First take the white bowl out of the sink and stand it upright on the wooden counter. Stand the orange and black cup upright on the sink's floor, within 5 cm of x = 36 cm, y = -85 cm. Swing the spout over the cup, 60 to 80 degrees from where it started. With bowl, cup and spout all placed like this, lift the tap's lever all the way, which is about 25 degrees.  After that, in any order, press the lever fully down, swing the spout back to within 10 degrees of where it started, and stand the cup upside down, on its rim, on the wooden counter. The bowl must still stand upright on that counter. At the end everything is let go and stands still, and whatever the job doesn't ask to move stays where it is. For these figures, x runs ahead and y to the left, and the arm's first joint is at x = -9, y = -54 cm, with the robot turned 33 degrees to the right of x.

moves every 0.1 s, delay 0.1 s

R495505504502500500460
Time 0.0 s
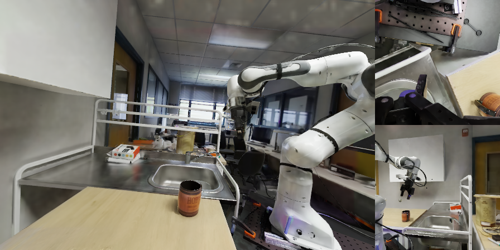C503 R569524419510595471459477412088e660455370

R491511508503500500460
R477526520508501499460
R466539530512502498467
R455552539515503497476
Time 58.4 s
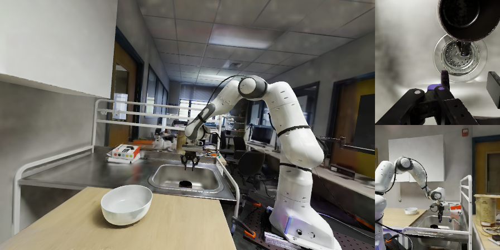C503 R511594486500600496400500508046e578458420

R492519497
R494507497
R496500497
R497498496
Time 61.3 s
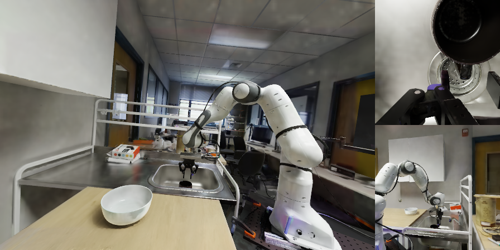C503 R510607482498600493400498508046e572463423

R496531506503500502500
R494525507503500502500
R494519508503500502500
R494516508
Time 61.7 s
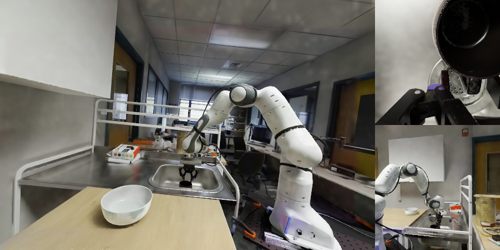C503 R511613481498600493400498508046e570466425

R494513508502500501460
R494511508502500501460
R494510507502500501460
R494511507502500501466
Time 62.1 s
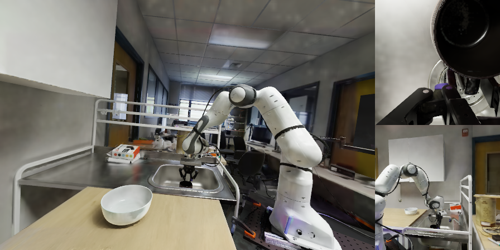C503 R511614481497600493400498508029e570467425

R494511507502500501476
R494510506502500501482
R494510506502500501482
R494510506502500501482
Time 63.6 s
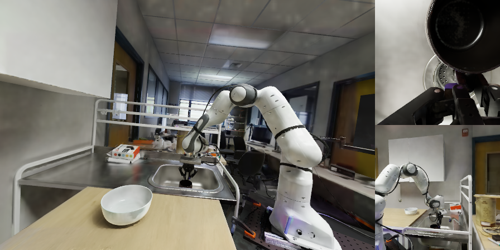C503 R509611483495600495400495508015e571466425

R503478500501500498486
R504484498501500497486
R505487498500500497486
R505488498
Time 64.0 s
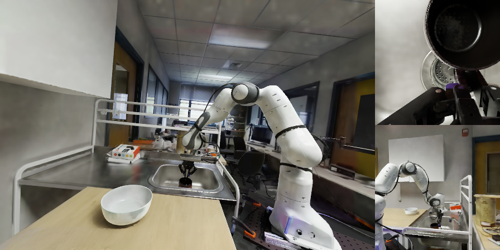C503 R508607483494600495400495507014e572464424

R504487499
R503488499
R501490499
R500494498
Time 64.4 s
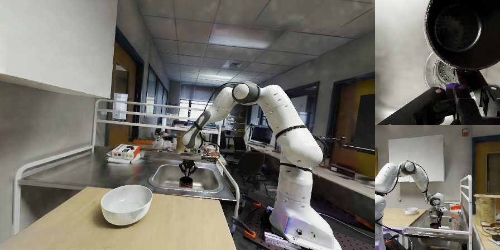C503 R509604483496600495400497507014e573463423

R501499498
R502502499
R502503500
R501502500
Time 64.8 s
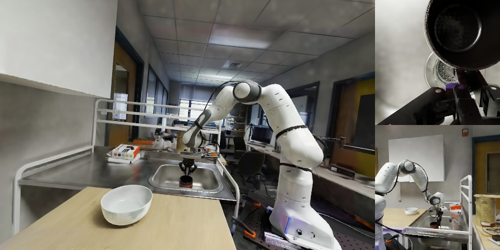C503 R509603483497600495400497508014e573462422

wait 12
R499493500
R499485499
R498462497501502499490
R498441494501503499490
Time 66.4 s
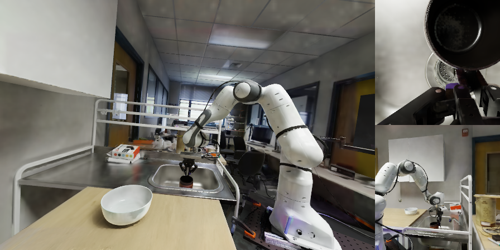C503 R509602483497600495400497507014e574461421

R499422487501504498490
R500411481500504497490
R499413467500505497490
R498420455499505497490
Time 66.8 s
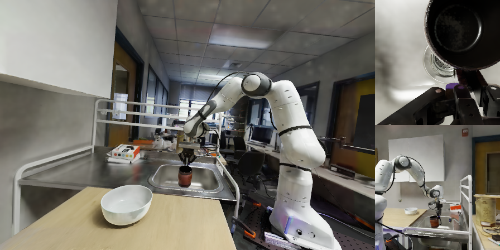C503 R506583482498600498401498510014e581454415

R494440438499504498490
R492458426499503498490
R490478417498501498490
R488491413498501498490
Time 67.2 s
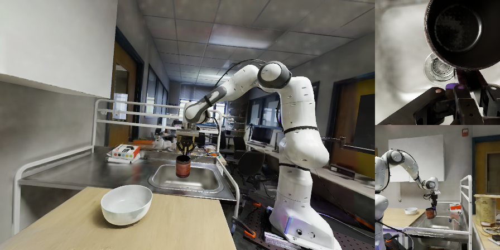C503 R501564466498600499401498514014e592447406

R487497413
R487499415
R486499417
R485498419
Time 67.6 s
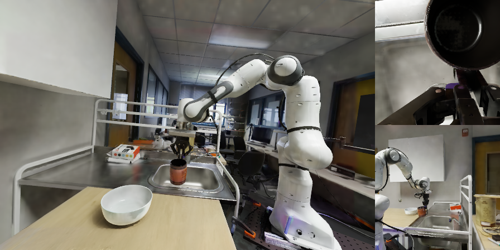C503 R495563439500600498401500514014e595445400

R485504426
R486510433
R491520457
R495528478
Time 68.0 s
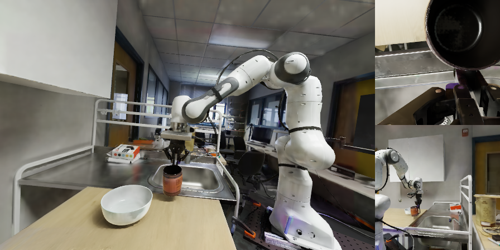C503 R490565414500600498401501514014e594445396

R497529495
R497526503
R496520503
R495515503
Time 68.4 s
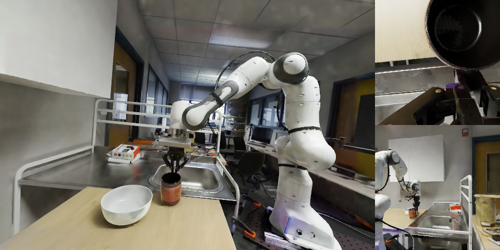C503 R491572412500600498401501514014e592445396

R496512502
R496511502
R497511502
R497511502
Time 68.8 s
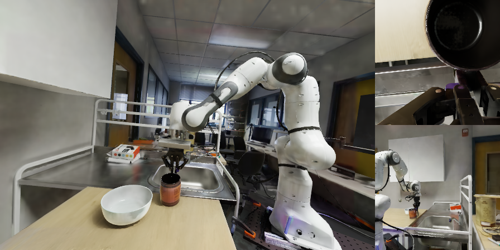C503 R490572412500600498401500514014e591446396

R497511502
R497511502
R498510501
R498508500
R499506498
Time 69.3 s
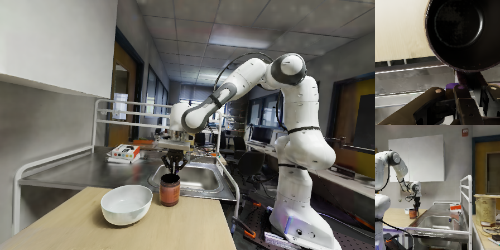C503 R490573413499600498401500515014e590446396

R500503497
R500500497
R500499497
R500499497
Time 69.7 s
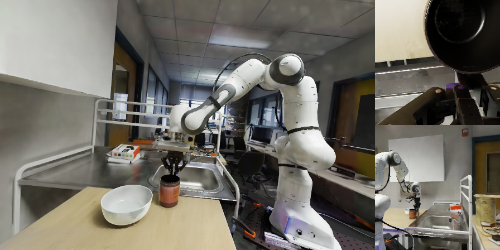C503 R490575413500600498401500515014e589446396

R500499497
R500498497
R500498497
R500498498
R500498498
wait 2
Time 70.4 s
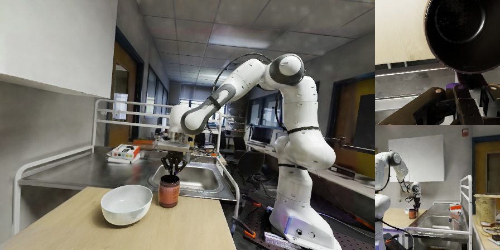C503 R490575413499600498401500515014e589446396

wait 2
R501499502501500500536
R500500504501500500536
R501501504496500501535
R501501505491500501526
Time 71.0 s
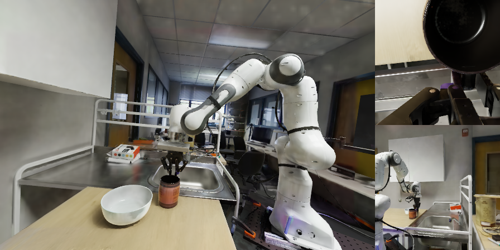C503 R489575412499600497401500515033e589447397

R502503507480500503517
R503504511472499504508
R503505514465499505500
R502505516462499506500
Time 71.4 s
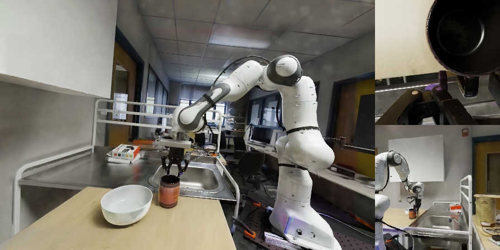C503 R491576411496596471401501516050e587448400

R500506514461499507500
R498508512460499507500
R497510510460499507500
R496511509460499507500
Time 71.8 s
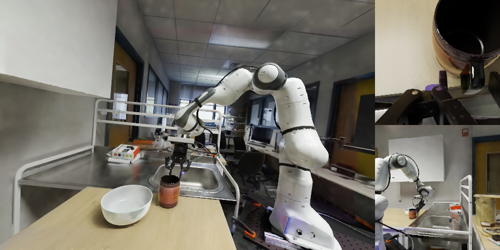C503 R492576412490575434401500515050e581453410

R495513508459500507500
R495513507459500506500
R496514506459500506500
R496514506459499506500
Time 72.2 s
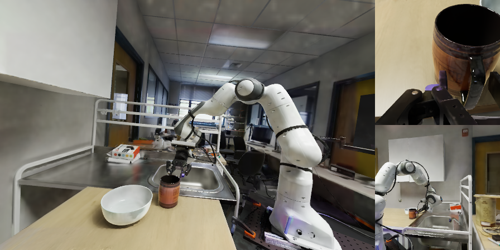C503 R492577412486540409401500516050e571466425

R496514505463499505500
R496515505467499504500
R496515502478499503500
R496514499486499501500
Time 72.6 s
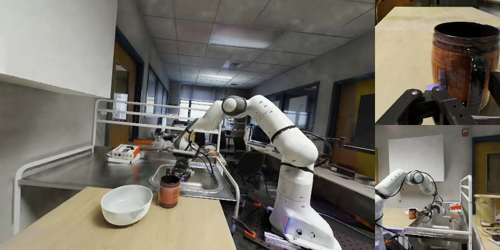C503 R491580411484505401401500516050e565483437

R498509500494499500500
R499503501
R501500504
R503499506
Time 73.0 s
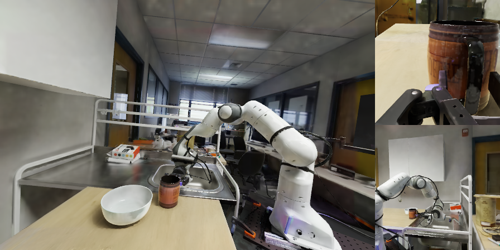C503 R489582410484499401401499516050e563490441

R504501506
R505502505
R505502503
R505502502
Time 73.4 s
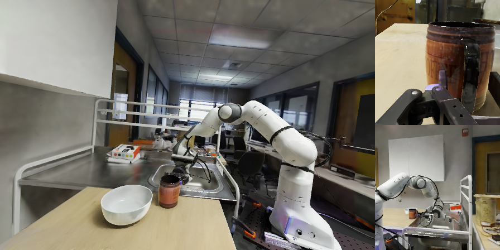C503 R489582411484499401401498516050e563490441

R504502500
R503501499
R502501499
hold
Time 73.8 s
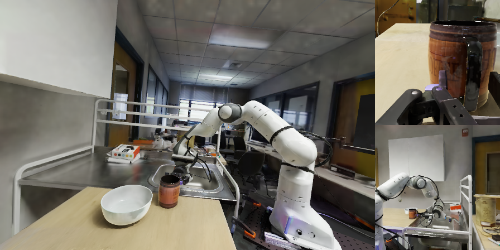C503 R490582412485500401401500515050e563490441

hold
hold
hold
R500500499500500500460
R500500499500500500460
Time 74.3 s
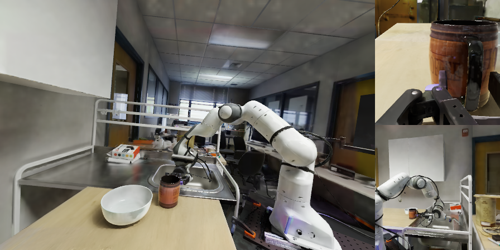C503 R490582412485500401401500515047e563490441

R500500499500500500460
R500500499500500500463
R500500499500500500472
R500500499500500500482
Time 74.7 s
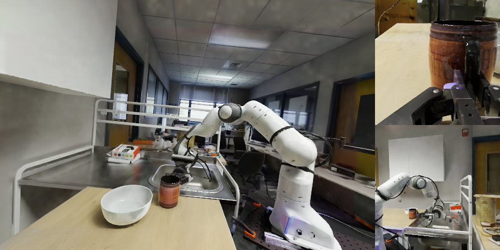C503 R490582412485500401401500515016e563490441

R500500499500500500485
R500500499500500500485
R500500499500500500485
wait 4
R500494499
R500489499
R500476500
R500464500
R500461501
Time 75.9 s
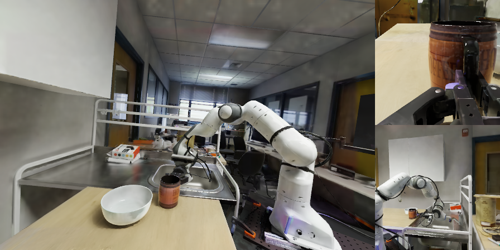C503 R490581411486500401401501514015e563488441

R501461501
R501470500
R502478499
R502484499
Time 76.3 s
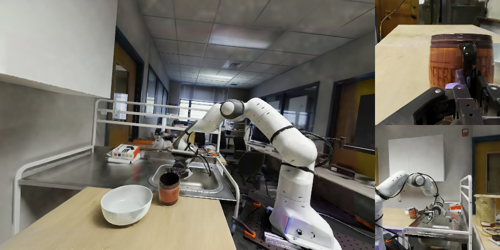C503 R490574412486501401401500514015e565484439

R502487499
R501488500
R501488500
R500489501
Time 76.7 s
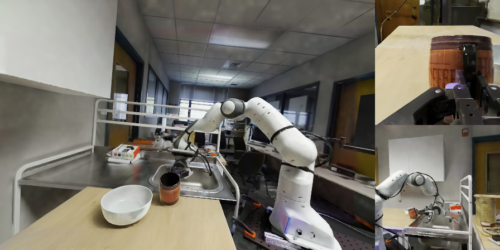C503 R490574411486501401401501514015e565483439

R499490501
R499492502
R499496502
R500499502
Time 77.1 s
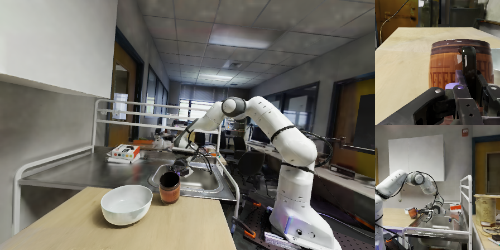C503 R490571411486500401401500515015e566482438

hold
hold
hold
R499502500
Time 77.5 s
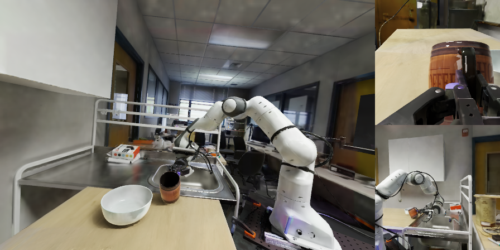C503 R491571411485500401401501515015e566481439

R499502500
R499506503
R500509507
R500516510
R501522513
R500527512
R500531510
R499534507
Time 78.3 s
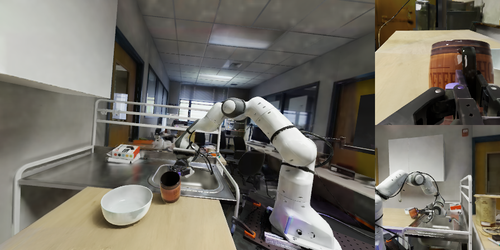C503 R491572413483498401401501516015e566483440

R499536504503498501490
R498535501503497501490
R498534500504497502490
R499530500504497502490
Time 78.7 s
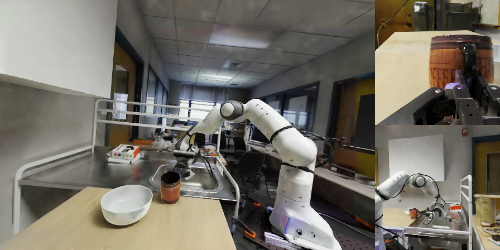C503 R491576415483496402402503517015e566487442

R499526500504497502490
R499523499505497502490
R499522499505497502490
R499521499505497502490
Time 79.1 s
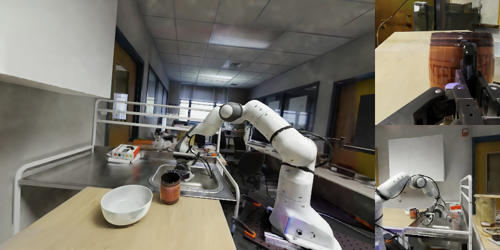C503 R491577415483496402402503517015e565489442

R499520499505497502490
R499519499504497502490
R499517499504498501490
R499512499503499500490
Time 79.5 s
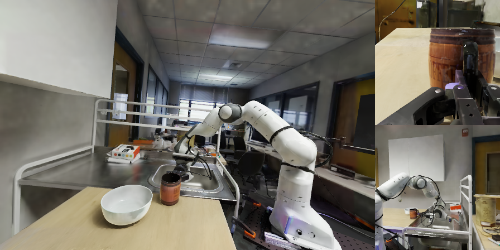C503 R491580415485498401401501515015e564490443

R500506500
hold
R501501501
R501501501
